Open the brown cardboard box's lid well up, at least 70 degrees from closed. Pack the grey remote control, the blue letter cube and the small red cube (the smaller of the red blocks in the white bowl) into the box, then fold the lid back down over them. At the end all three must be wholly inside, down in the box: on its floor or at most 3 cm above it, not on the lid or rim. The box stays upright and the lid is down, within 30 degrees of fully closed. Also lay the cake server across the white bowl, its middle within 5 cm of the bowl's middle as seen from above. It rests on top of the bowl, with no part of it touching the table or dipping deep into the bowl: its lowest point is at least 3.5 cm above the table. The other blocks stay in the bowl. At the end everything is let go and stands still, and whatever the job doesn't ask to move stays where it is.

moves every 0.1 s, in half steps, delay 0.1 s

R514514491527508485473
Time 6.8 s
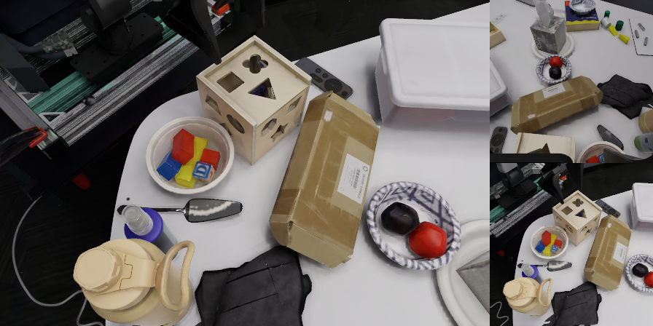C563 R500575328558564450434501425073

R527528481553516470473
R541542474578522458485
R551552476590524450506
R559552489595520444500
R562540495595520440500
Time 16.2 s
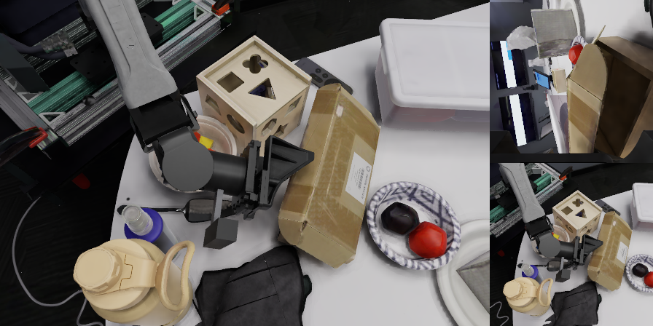C563 R525615308596529493472595510047

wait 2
R500506498498500494500
R502510496495498486500
R514514493493498480500
R524508493493496478500
R524492495491494480500
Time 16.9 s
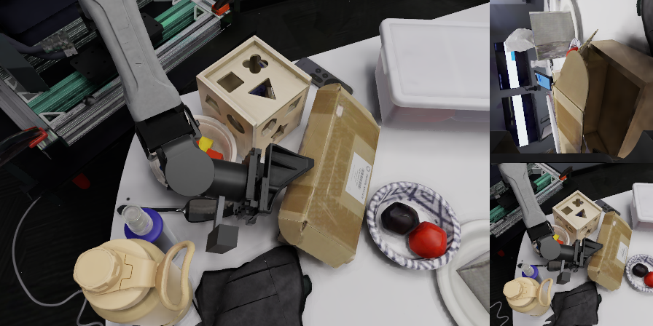C563 R526620307596526492475596511047

R526476493489494481500
R530468493487494483500
R528470493489494485500
R520474497491494488500
R514478499492496492500
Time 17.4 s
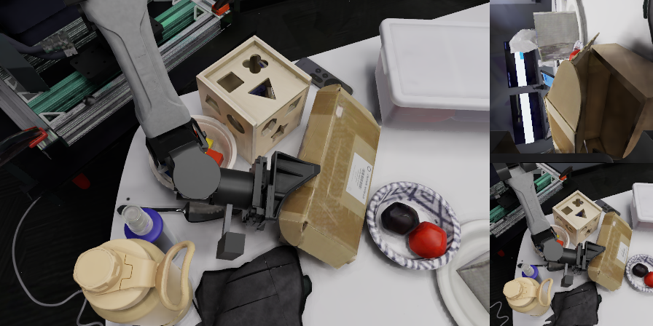C563 R529621306598520492481598509047

R510476500494496492460
R508476500494496494460
R506472502494496494467
R504470502494496494489
R500466504494496494500
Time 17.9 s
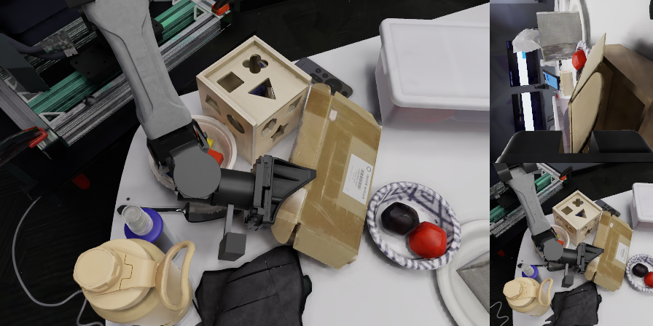C563 R529621306598518492482598508003

R496460504494496494500
R496460504496496496500
R498460506496496496498
R500460508494496494498
R500460508494496494498
R500460508494496494498
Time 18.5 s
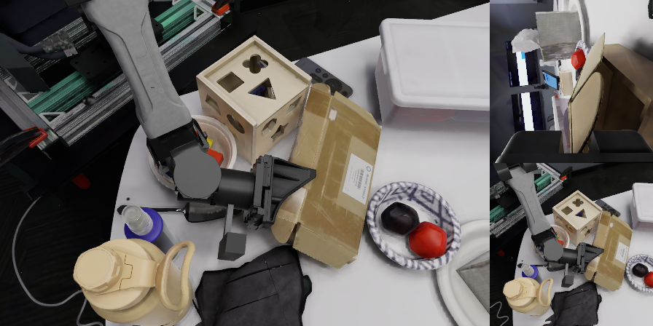C563 R529621306598519492482598509003

R500460506494496494498
R502462504494496494498
R502468502494496494498
R502478502496496496498
R502488502
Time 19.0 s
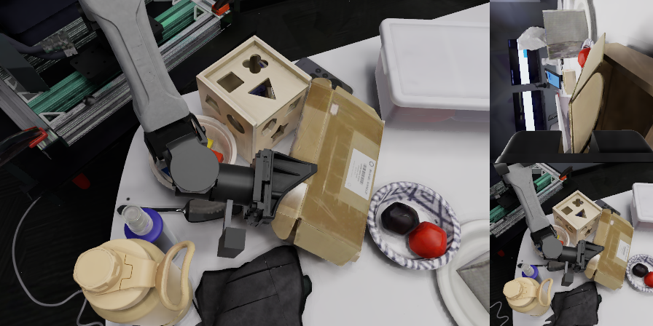C563 R529617306598518493483598507003

R502494502
R502496500
R500496500
R500496500
R500496500
R502496500
R502496498
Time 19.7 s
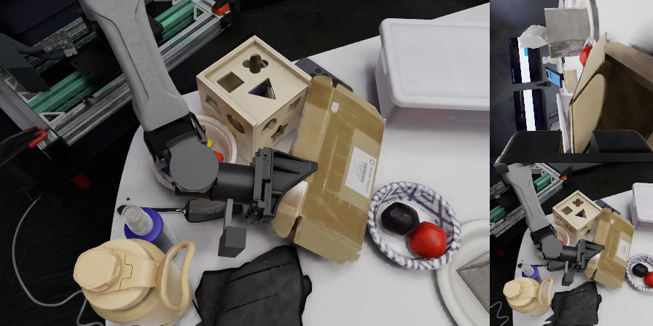C563 R529616307598517494483598507003

R502496498
R500496496
R500496496
R502496498
R502498498
hold
R500498496
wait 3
R496518502509502514498
R492538506521504527498
R490540510526504539498
R487544511528504545498
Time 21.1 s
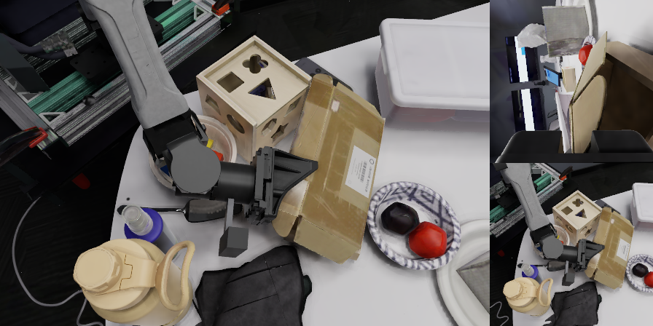C563 R529615307598521495480598509003

R485540511530504551498
R485540515530504555498
R485536519529502559498
R485532523527500563498
R483528525527500563498
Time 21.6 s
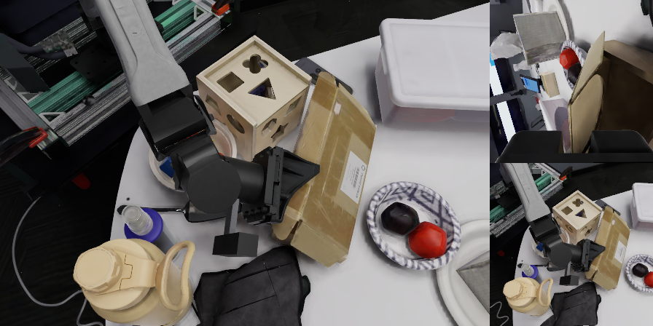C563 R529614305590543496458589519003

R479526525527500565498
R477526525527500563498
R477528525529498563498
R479538523527498561498
R481552523529496559498
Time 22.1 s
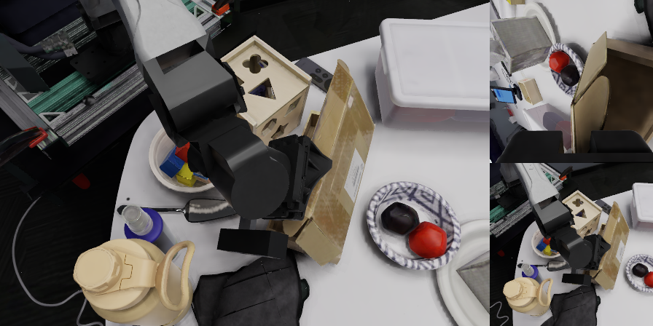C563 R532606302576565499437574524002

R481564525530496555498
R481564523528496551498
R487556517520496541498
R496550510515496533498
R491550514513496525498
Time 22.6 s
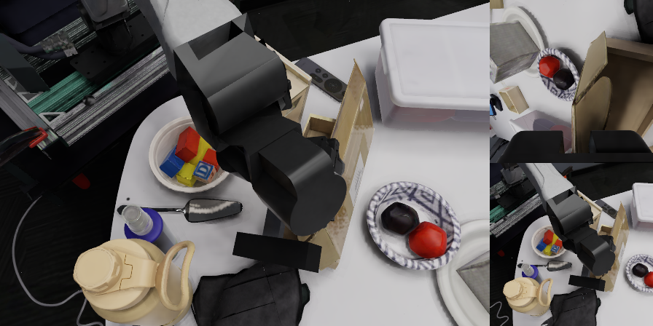C563 R535604300563578502425560527002

R487554517513496523498
R481560523515496521498
R481562521513496519498
R483562519513496519498
R485560519513496519498
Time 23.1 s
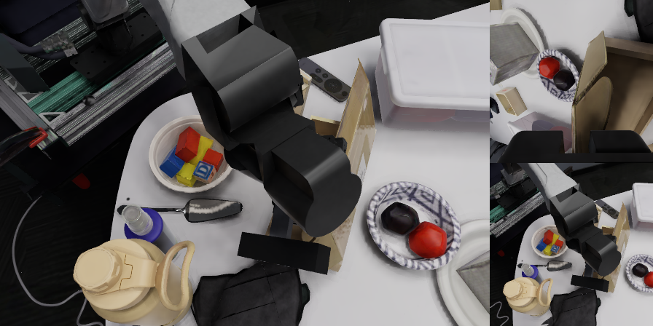C563 R535603299561579502423558527002

R485558519511496517498
R487544515507496512498
R492522510504496508499
R494514506
R494514506
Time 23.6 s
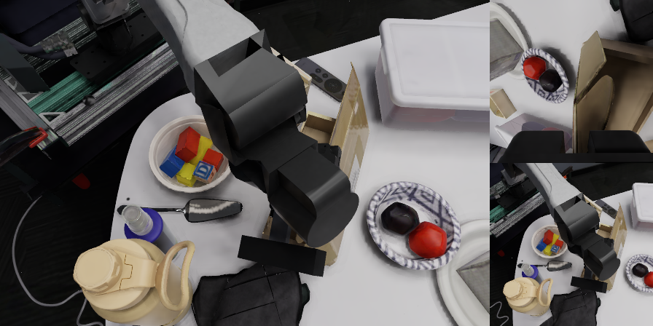C563 R534608301556583507419552529001

R498510502
R500508500
R500508500
R502506498
R502506498
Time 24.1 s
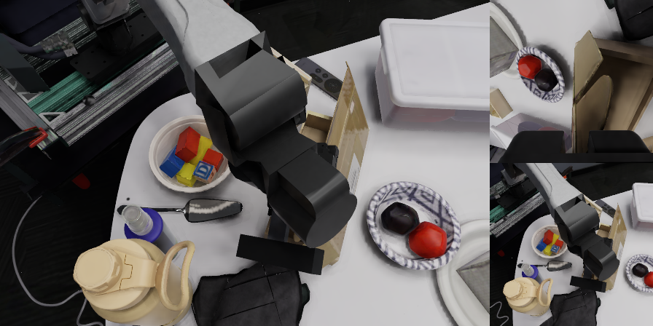C563 R533609302554583508418550528001

R502504498
R502504498
R502504498
R508502496
R514502495
R518502495
R520502495
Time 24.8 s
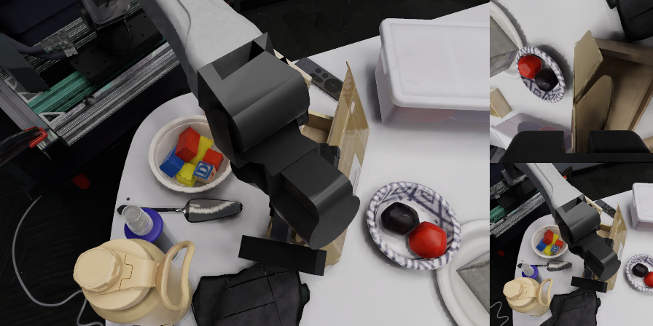C563 R534609302554583509418550528001

R520502497
R520502497
R520502497
R518504499
R512504501
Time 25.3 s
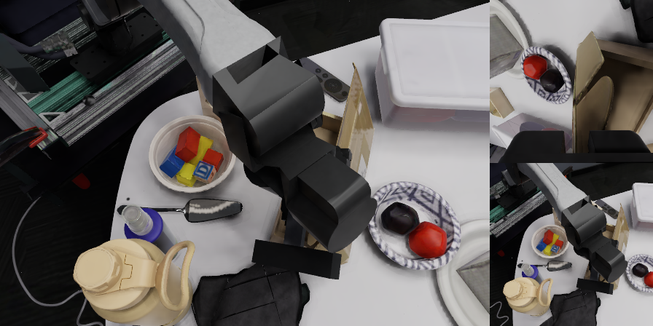C563 R537609301555583508418551526001

R508504500
R506504502
R504504502
R504504502
R504504502
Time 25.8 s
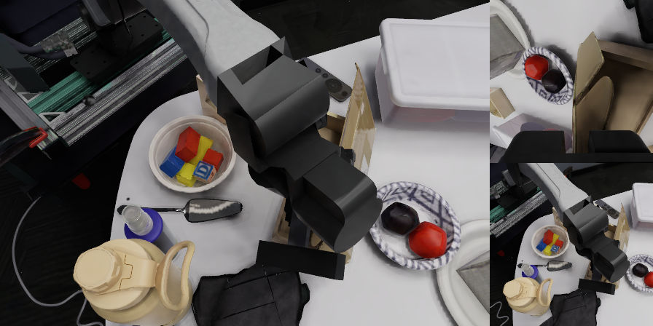C563 R538609301555583508418551526001

R504504502
R504504502
R508504502
R512502503504504502499
R518500501
R520500501502504502499
R514500501502504502521
R508498502502504502521
R506498502502504500518
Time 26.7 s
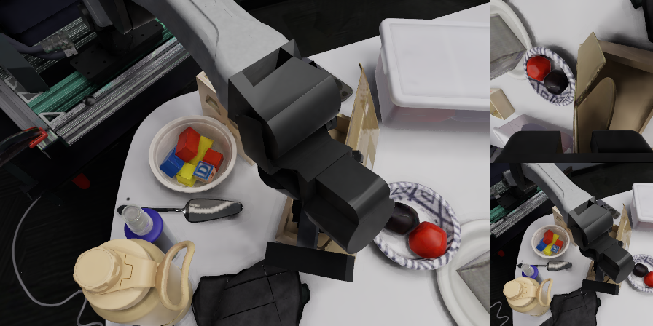C563 R540611301554584509418550526014

R504482498500506498500
R504466494498506494500
R504466494498506494500
R495440486485502485500
R485414479471498477500
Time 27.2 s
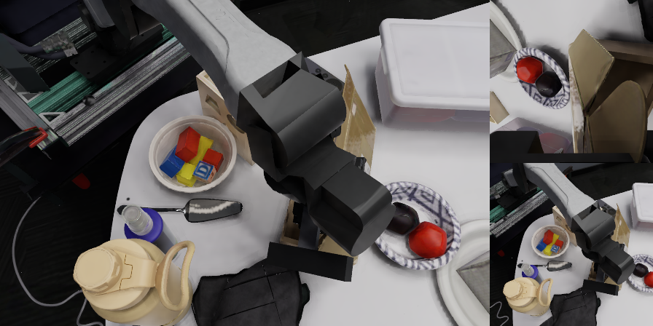C563 R541614301552585510417548528023

R473390481457494470500
R471370481446490463500
R466378490440488461500
R466398502440488463500
R461436522445486467500
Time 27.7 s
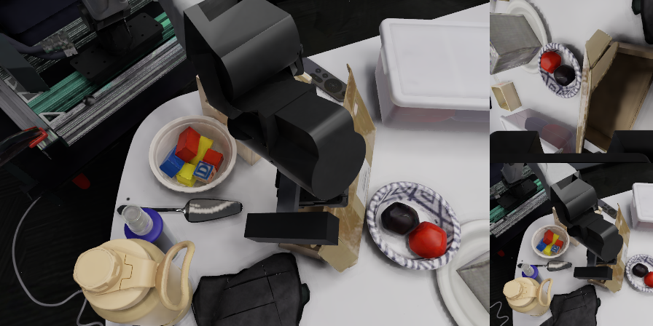C563 R534600305562579496422561515023

R458464532449486470500
R467478523459488476500
R470500509463490478494
R472514495463490478494
R476510493471492481500
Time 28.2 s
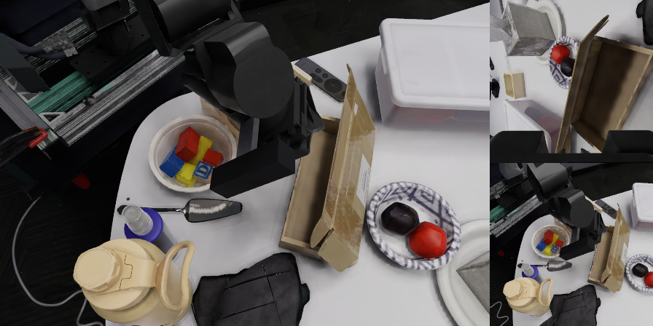C563 R526600313570570486429570498016

R479520483477494485500
R487524469477494485500
R485536467479494485500
R484552459481498487500
R490564452482502489500
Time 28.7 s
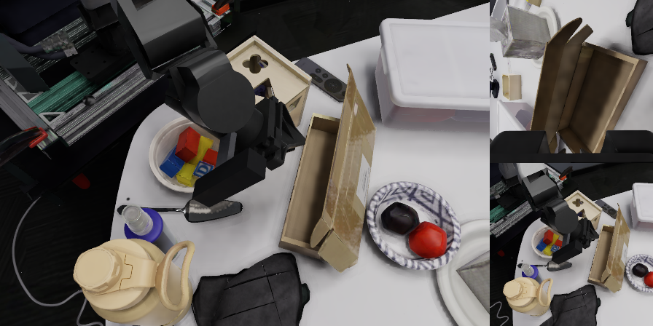C563 R521610312573565480433573491016

R494554458486502489500
R504542446485506487500
R513530429483512485500
R513514439483510487500
R513514433485514487500
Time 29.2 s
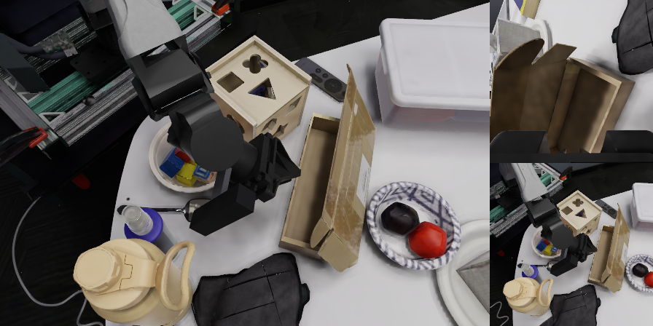C563 R521621304575561474435576490016

R513504429485518485500
R516504423485518485500
R509498436486516489500
R509490440486514489500
R509486442486512489500
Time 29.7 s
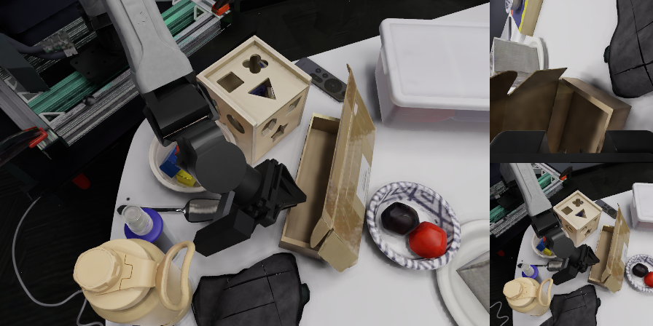C563 R524627296575556466438578492016

R509490444486512489500
R504494450488512491500
R500496456490510494500
R502494458490510494500
R502494456490510494500
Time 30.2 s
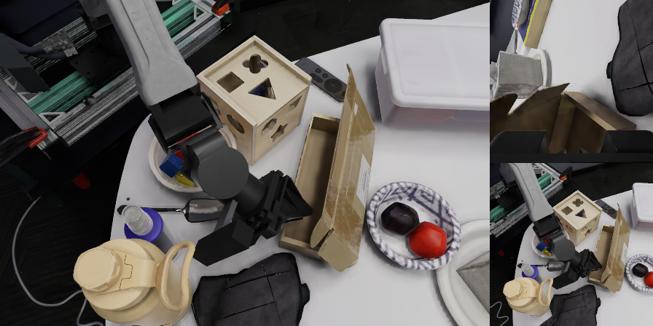C563 R526627291575552460440580492016

R502494458490508494500
R500492462492508496500
R497490468494506496500
R495488472494504496500
R495490476494504496500
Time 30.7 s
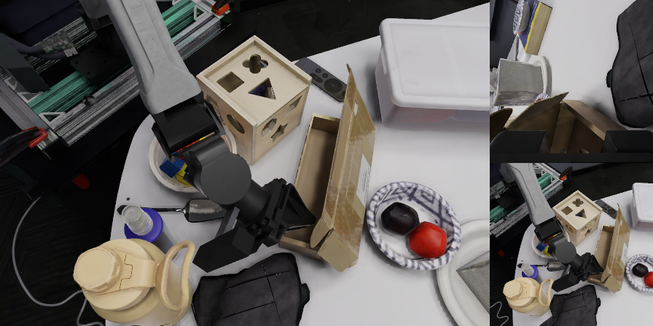C563 R527628288575550457441581493016

R495492478494504498500
R495494480496504498500
R495494482
R495494484
R497494488
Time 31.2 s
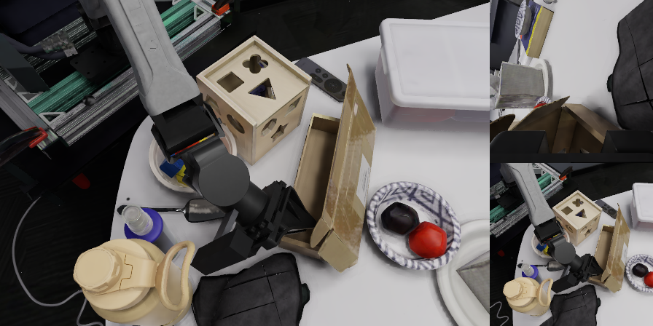C563 R527628286575549456442581492016

R498496494
hold
hold
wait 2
R518510491500498500493
R537516480500498500493
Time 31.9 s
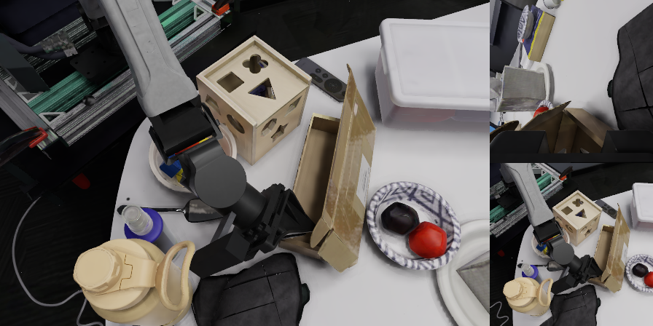C563 R526627285575548454443581492014

R551522472
R553522474
R548522492
R538524504
R519534515508500506500
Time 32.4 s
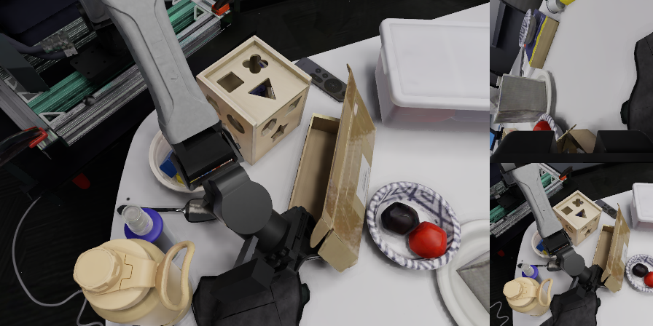C563 R535630277575546453444582490009

R507540516510500506500
R497550524514500511500
R491560532517498515500
R486576541521498519500
R480592551527498525500
R480592553527498523500
R482586553531498529509
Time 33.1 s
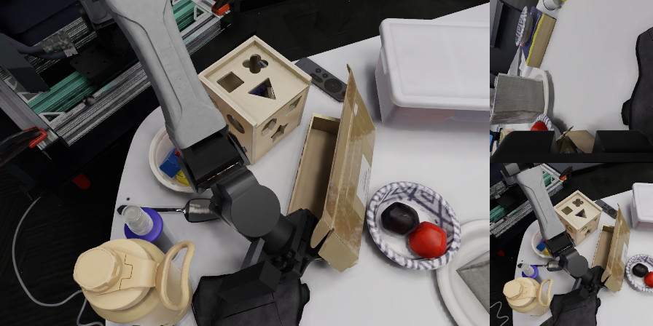C563 R536632277575547453443582491009

R483580555533498534509
R485576557536498540517
R481576559536498544511
R481574559536498546517
R479576561536498546511
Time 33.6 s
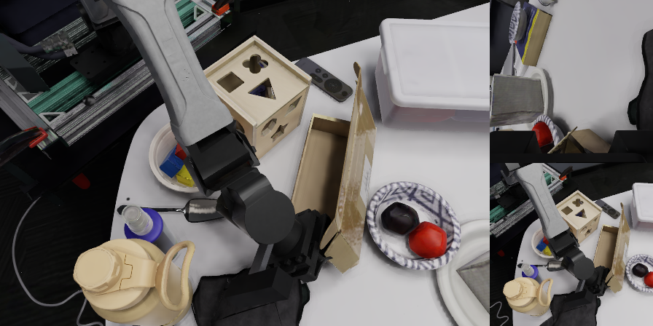C563 R538630277572553456439579496026

R479572563534496546518
R477574563536496546512
R477570563536494546518
R475572565536494546510
R477568563536494544518
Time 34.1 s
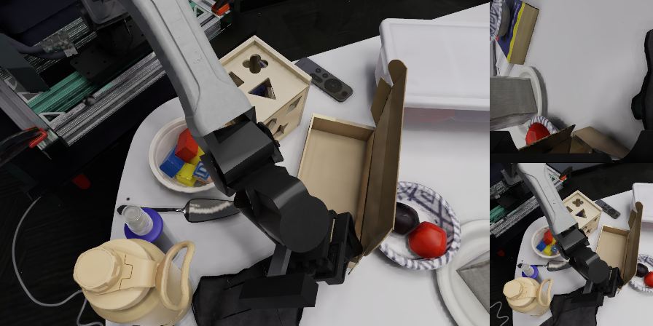C563 R540628277564565459429571502050

R475568565536494544512
R477566563536494542518
R475568565536494544510
R473566565532494538508
R469568565529494533500
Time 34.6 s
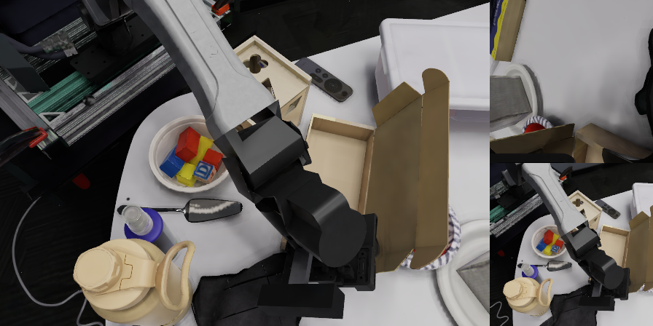C563 R542628277556575465422562507072

R467568565525494527500
R469566561523494525500
R471564559523494523500
R471564557521494523500
R471564557523494521500
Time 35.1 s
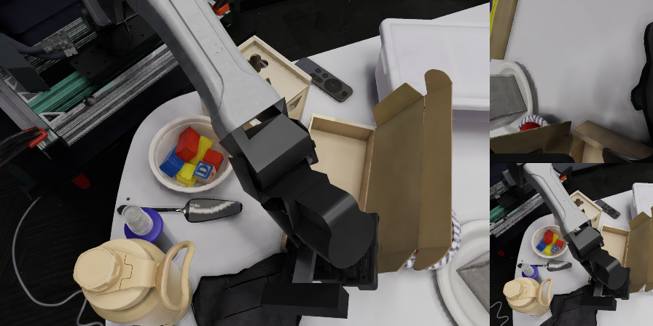C563 R542628278553578466420559508072

R471562557523494521500
R471562557523494521500
R485530527512498511500
R500496500500500500500
R500488500
R498478502
R476456535504504508500
R455434566503508516500
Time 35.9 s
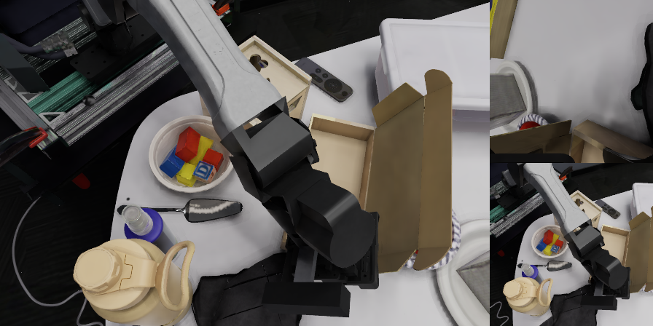C563 R542628278553578466419558507072

R438422583505510522467
R438406579503510520467
R449394556495512512479
R438406543493514512500
R426424543497516516505
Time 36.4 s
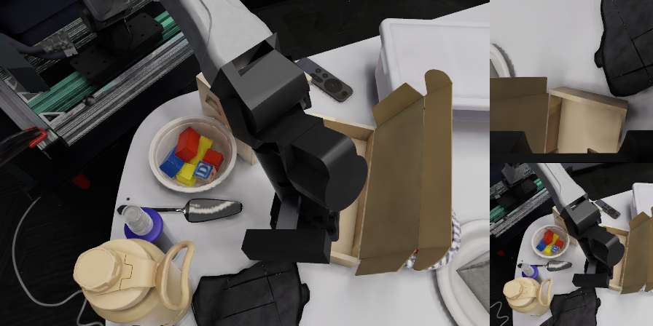C563 R531622293538587470411543513038

R420438542499518520500
R416444542499518520500
R414444542499518522500
R414442542499516520500
R441446525495514512500
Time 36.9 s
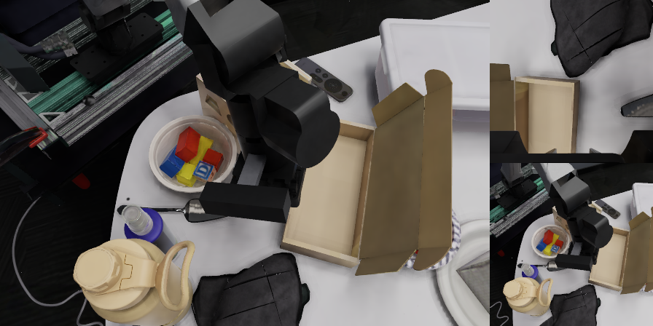C563 R515618302520594471406526521039

R437450525495514512500
R431454529495516514500
R418454534497516518500
R414462534497516518500
R413472528495516516500
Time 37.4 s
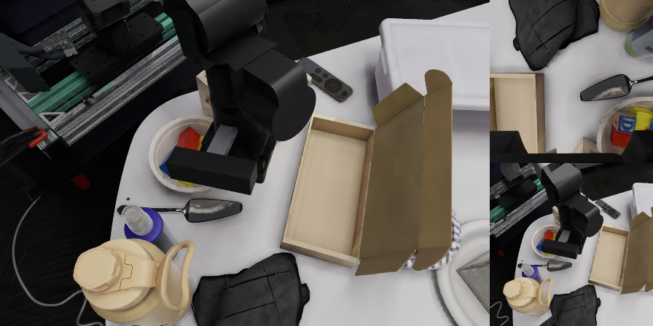C563 R502616310504596473404511527039

R419484520495516514500
R428498509494516510500
R444502499492514506500
R454502494488510501500
R469498485486510497500
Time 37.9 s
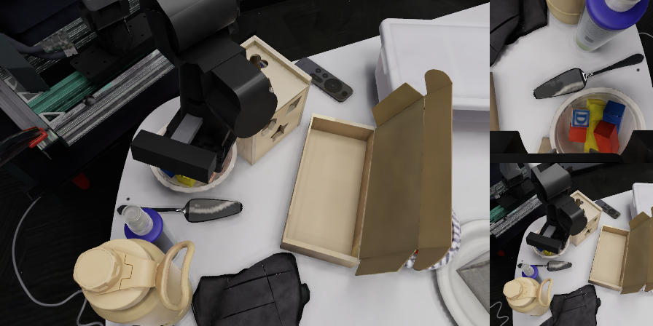C563 R487620317488597479405495532039

R485484477482508491500
R499482472480506489500
R505484472481504487500
R507488474483504487500
R507488476485504487500
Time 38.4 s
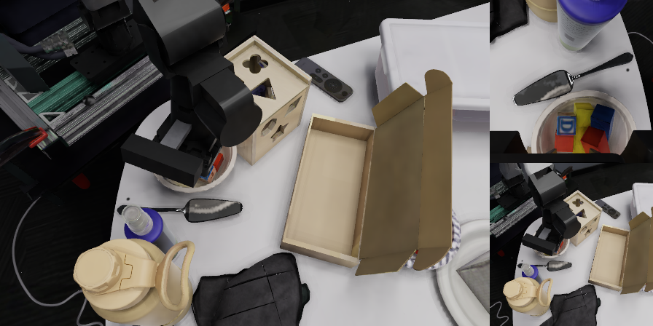C563 R482625318484596479406492534039

R507488474484504489500
R507488474484504489500
R505492476484504489500
R505492478486504489500
R505486478486504489500
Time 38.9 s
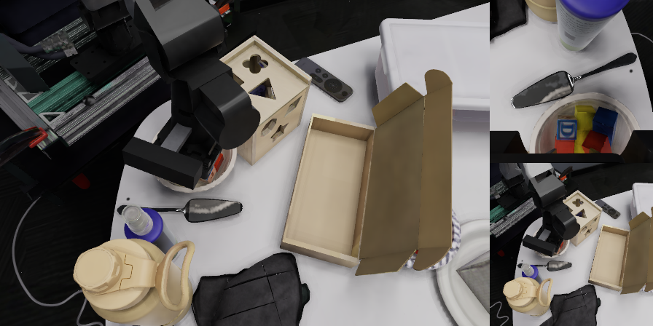C563 R482627318485596478406493534039

R507480476486504489500
R507478476486504489500
R505478478488504489500
R505478478488504491500
R505478482488502491500
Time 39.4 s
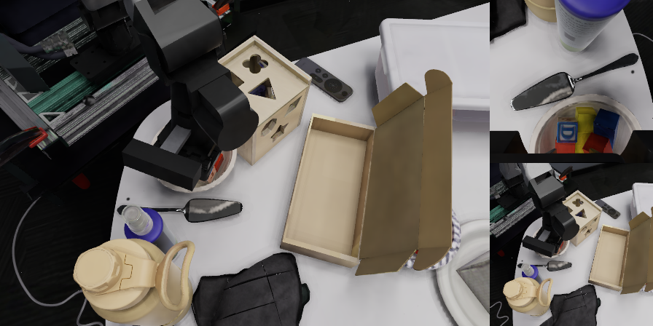C563 R482628317485596477407494535039

R507480486490502494500
R506488492494500496500
R502496498
hold
hold
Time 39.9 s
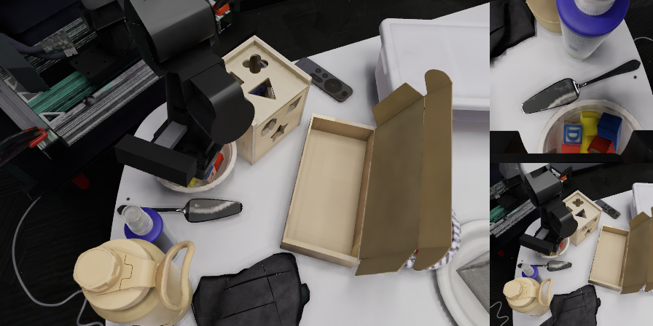C563 R483625314489595472407499536039

hold
R500522500502504500500
R500540500502506500500
R498540500502506500500
R498548500
R500550498
R502550498
